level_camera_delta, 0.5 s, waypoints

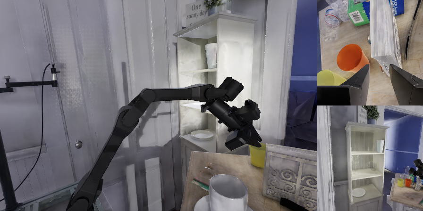R 311 228 469, 71 67 -23, -55 32 -77, 24. Camera 402, -1 19 98, 100 5 0

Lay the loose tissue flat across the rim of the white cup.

R508505496500499500501
